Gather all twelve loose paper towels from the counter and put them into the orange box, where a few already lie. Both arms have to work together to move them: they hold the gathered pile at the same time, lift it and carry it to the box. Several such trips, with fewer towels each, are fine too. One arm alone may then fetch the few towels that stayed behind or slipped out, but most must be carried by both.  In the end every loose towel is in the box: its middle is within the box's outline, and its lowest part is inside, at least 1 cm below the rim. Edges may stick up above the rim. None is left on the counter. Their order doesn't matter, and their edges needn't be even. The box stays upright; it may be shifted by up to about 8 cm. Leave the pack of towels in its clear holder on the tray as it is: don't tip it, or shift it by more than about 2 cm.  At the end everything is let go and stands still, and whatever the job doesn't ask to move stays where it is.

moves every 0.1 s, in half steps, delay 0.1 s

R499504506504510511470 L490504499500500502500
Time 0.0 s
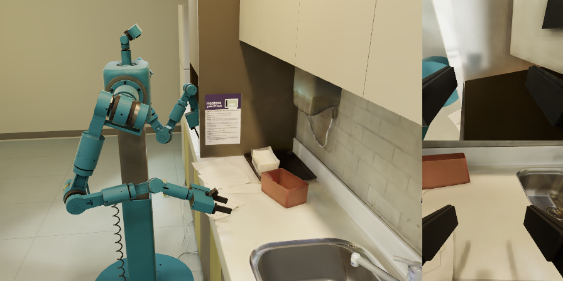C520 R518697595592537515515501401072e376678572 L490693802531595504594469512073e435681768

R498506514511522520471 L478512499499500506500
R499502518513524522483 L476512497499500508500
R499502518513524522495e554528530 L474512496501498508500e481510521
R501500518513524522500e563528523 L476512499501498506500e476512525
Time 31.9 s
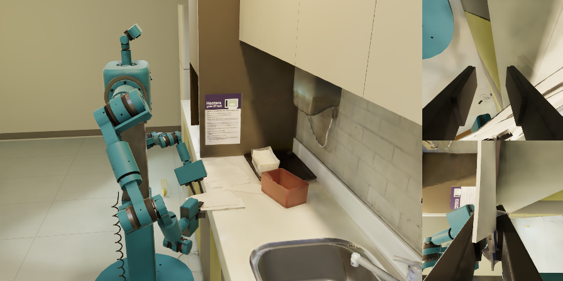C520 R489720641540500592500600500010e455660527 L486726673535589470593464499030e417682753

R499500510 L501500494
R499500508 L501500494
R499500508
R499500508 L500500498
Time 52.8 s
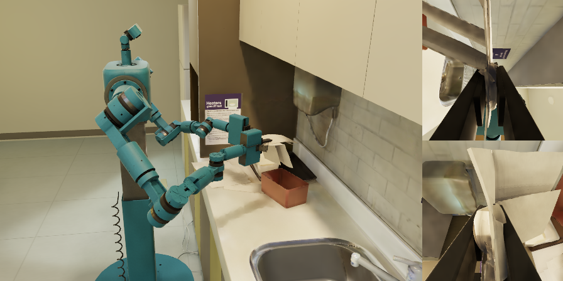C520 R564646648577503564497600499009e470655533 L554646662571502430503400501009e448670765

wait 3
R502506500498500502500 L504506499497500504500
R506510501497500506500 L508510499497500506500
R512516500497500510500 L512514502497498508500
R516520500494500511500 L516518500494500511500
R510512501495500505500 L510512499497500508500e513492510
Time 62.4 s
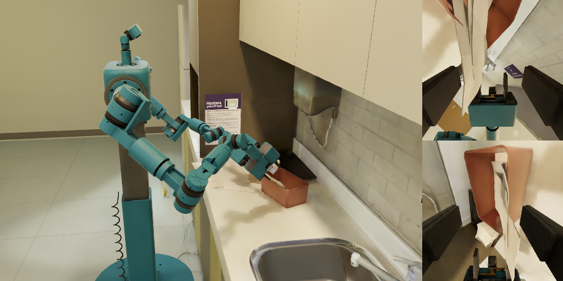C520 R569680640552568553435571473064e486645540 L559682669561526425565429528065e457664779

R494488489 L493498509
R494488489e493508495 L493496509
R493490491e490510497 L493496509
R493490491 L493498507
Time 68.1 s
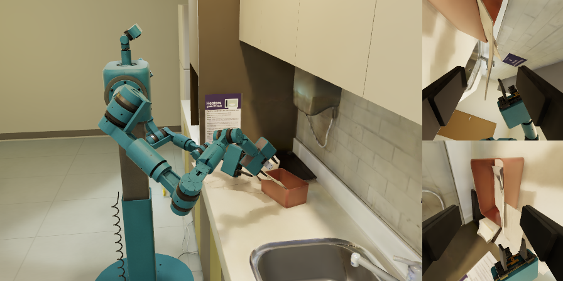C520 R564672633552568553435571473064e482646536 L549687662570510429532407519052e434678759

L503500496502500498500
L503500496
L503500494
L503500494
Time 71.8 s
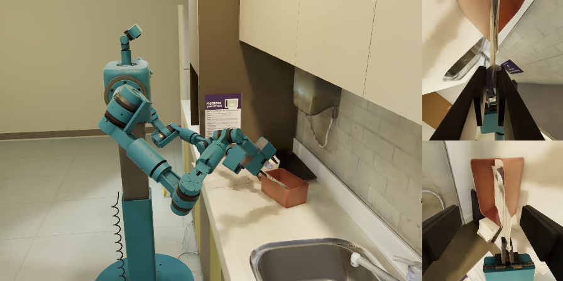C520 R564672633552568553435571473064e482646536 L553685661564518425562431537009e445673766

L511506508
L509506505
L508504503
L506506503
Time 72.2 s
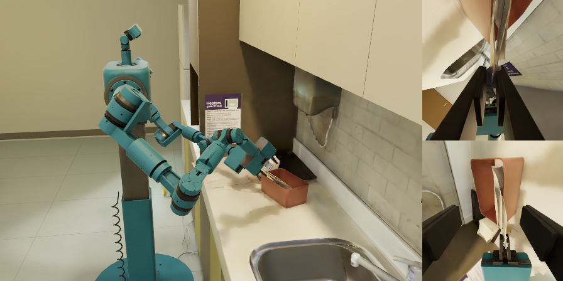C520 R564672633552568553435571473064e482646536 L555686663564519425563432537009e448671768

L506508503
L506508503
L504506503
L504506503
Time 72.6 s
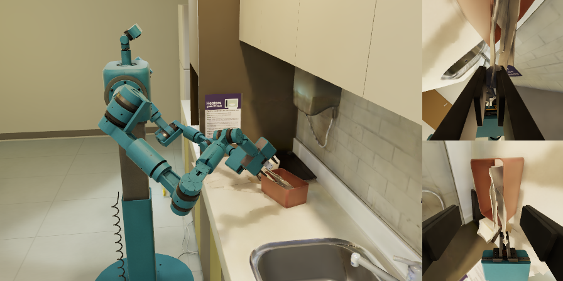C520 R564672633552568553435571473064e482646536 L556688663564519425563432537009e449670768

L504506503
L504504503
L502504502
L502504502
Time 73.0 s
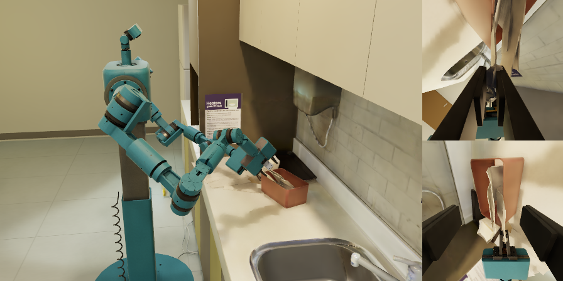C520 R564672633552568553435571473064e482646536 L557689664564519425563432537009e449670768

L504504501
L504504501
L502504502
L502504502
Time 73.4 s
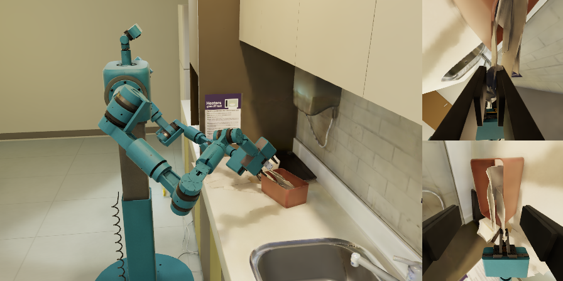C520 R564672633552568553435571473064e482646536 L557689664564519425563431537009e450669768

L502504502
L504504503
L504504501
L502504500
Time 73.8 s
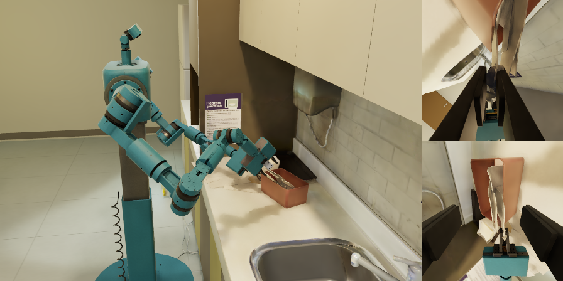C520 R564672633552568553435571473064e482646536 L558690664564519425563432537009e450669768

L502504502
hold
hold
hold
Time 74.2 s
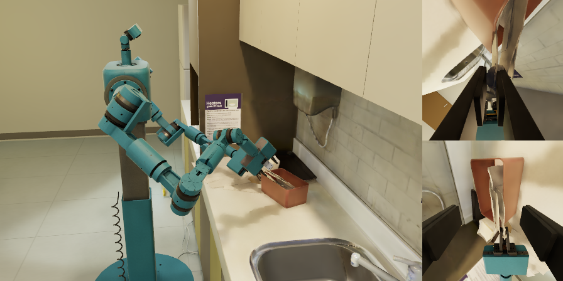C520 R564672633552568553435571473064e482646536 L558691664564519425563431537009e451669768

hold
hold
hold
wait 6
L500500500500500502514
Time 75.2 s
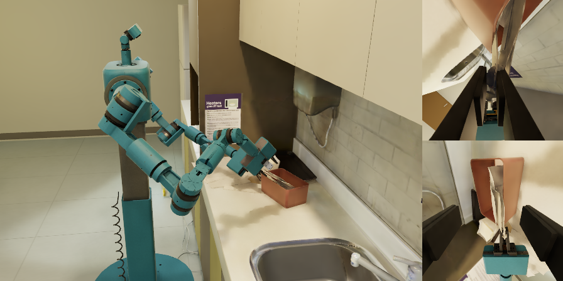C520 R564672633552568553435571473064e482646536 L558691664564519425563432537009e451669769

L500500500500500502512
L500500500500500500505
hold
hold
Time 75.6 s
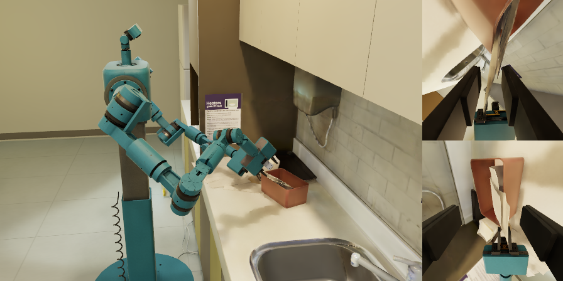C520 R564672633552568553435571473064e482646536 L558691665564519425564432537021e451669769

hold
hold
hold
R490502501497500504500 L495498505
R477502503497502506500 L488496512
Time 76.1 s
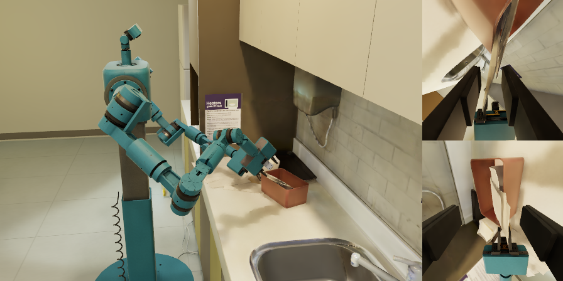C520 R563673632551569552434570472064e482645536 L558690665563519425563432537021e450669769

R475500506495502505500 L488494514
R473502506495502507500 L486498516
R475500508495502507500 L486498516
R477502507495500505500 L486496512
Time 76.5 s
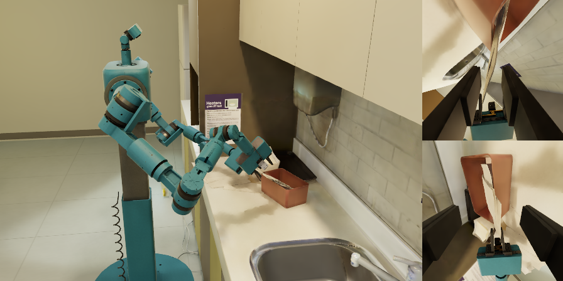C520 R557673633548573548430565471064e484646538 L555689668564519425564432537021e448671773

R477502507495500505500e502514516 L486496512
R473504504495502505500e501518520 L486498514
R475498508497502506500 L486498516
R477502505495502505500 L488496514
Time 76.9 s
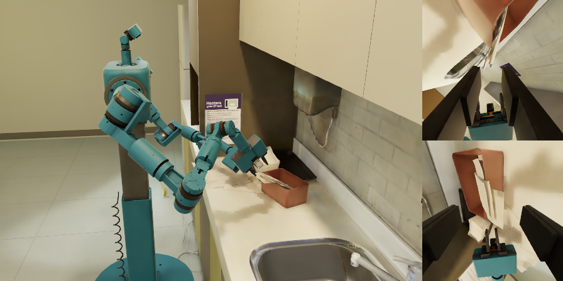C520 R552674634545577545427561469064e485647541 L552688671563519425564432537021e445674776

R477504507495502505500 L488498516504498503540
R478504509497502506500 L483498520505496507540
R478504509495500505500e504514525 L481496521505496509528
R479504507495500507500e506518529 L483496522507498507512
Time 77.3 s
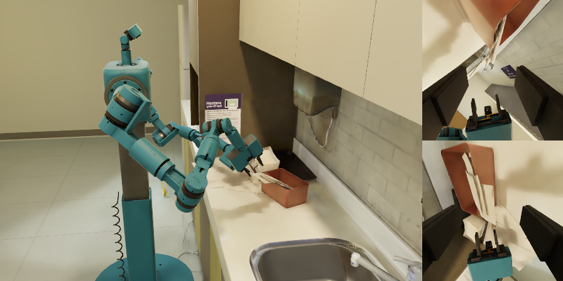C520 R547675636542581541423556468064e486647544 L549688675564524427566433536061e442676779

R486500510 L488498514505498505500
R486504510497502504500 L488496514505498507500
R482506510495502505500 L485496520507496509500
R484506512495502505500 L485492522507496509500e484508496
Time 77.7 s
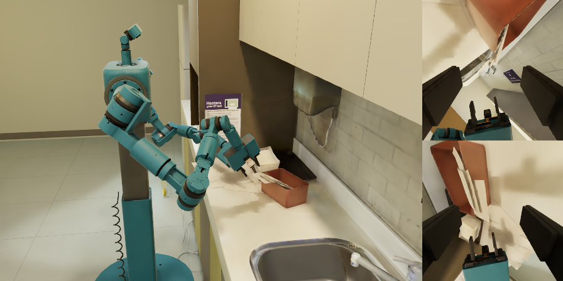C520 R543676638539584538421552467064e488649549 L546687679564532430568435533062e440677780

R484506512495502505500e506514531 L483496520508496511500e487508492
R484506512495500505500e503518533 L485496520509496509500
R490502511 L490496511
R492504511499500504500 L490498513503498505500
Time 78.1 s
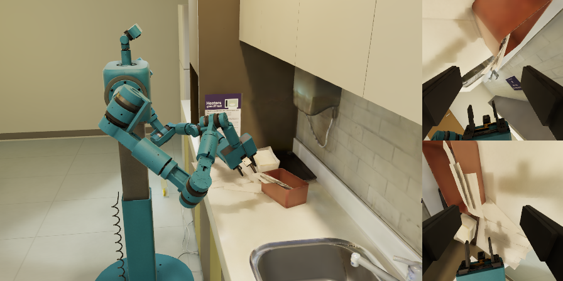C520 R540677640537586536419548466064e490651554 L542687683563539433572438531062e438678780

R490508513497502506500 L485498520507496509500
R490510515495502505500 L485494522509496509500
R490510515495502505500e503514535 L485496522509496509500e494504485
R488510514495502505500e501518536 L483496520509496509500e493504481
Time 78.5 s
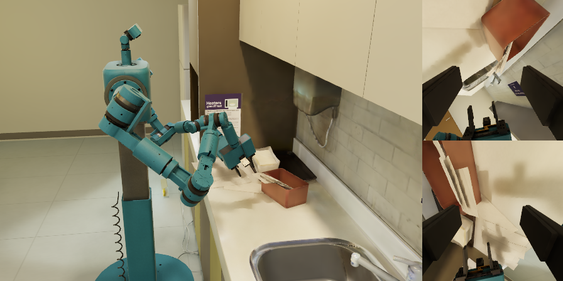C520 R538679642533589532417544466064e491652558 L540687689563548439575441530062e438678781

R492504511 L491494509503496507500
R496506512 L490496511503498507500
R496510514497502504500 L485496518507496509500
R494512515495502505500 L485496522509496509500
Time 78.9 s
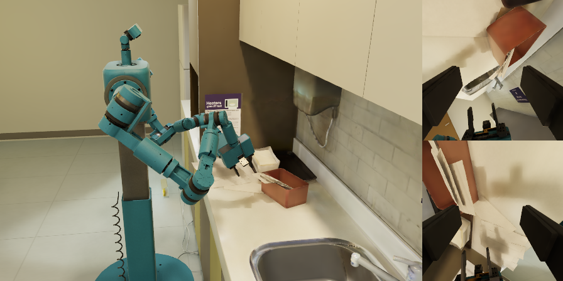C520 R537681645531590530415541466064e491653563 L536687691560555443578445529062e438678779

R493510517495500505500e503510535 L483494520509496509500
R493510517497500506500e499512536 L485494520509496509500e501500482
R494506513 L492496511503498505500e495502481
R496506512498502502500 L490496511503498505500
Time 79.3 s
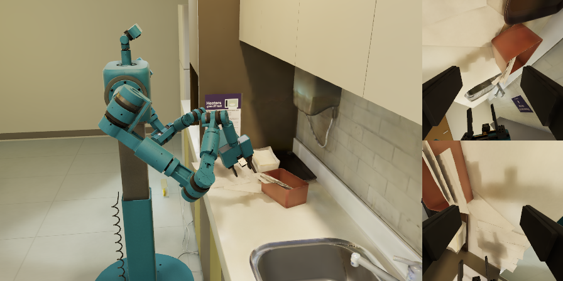C520 R535683648528592528414537466064e492655569 L533685695558562447581448529062e440677777

R496512514495502503500 L483498518509496509500
R495512518497500506500 L485494520509496509500
R495512518497500506500 L485496522509496509500
R496512516495502503500e500508530 L485494520509496509500e505496482
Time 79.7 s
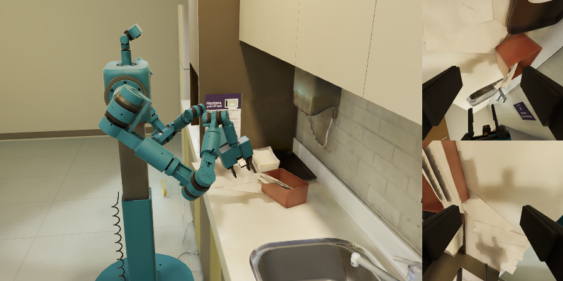C520 R535686651525593525412533465064e493655573 L529686700555570454584452527062e441677776

R499506510e497510524 L491494509e499500482
R496506514499500504500 L491496509503498505500
R496510516497500506500 L485500520507496509500
R495512518495502503500 L485498522509496509500
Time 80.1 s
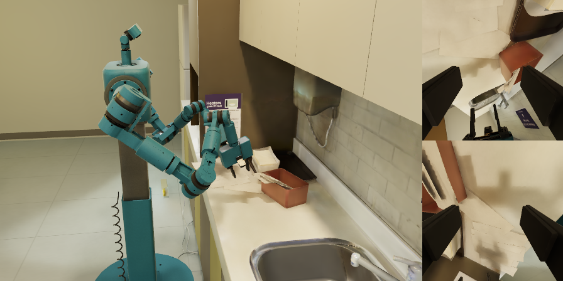C520 R534688654523595523411530466064e493656578 L526686704552575459586456527062e442675773

R495512518495502503500 L487498522509496509500
R496512516497500506500 L487496520507496509500
R496512516497502506500 L487498520509496509500e507494483
R495512518497502506500e495506532 L487500522509496509500e507494481
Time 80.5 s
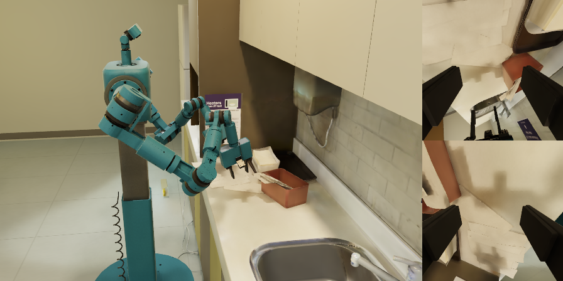C520 R533691657520596519409526466064e493656583 L523685709547581466588461527062e445674772

R495512518497500504500e495506532 L485500520507496509500
R493512519495500503500 L487502522509496509500
R496510516495502505500 L489502519509496509500
R498510516 L489502519507498509500
